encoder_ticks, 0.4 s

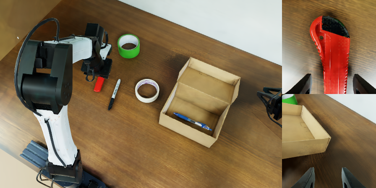R joints -7 133 93 -14 -62 -42, 535 -162 102, 38 85 -37, 88 -45 -14, 33. L joints 22 112 69 -32 0 5, 371 397 19, 22 7 -97, 29 -96 0, 48. Camera 1 10 811, 41 23 -88, 49 -87 0
1972,3556,3110,1893,1338,1575,33,2294,3326,2832,1680,2051,2106,48

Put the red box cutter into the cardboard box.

1972,3556,3110,1893,1338,1575,34,2294,3326,2832,1681,2054,2107,4
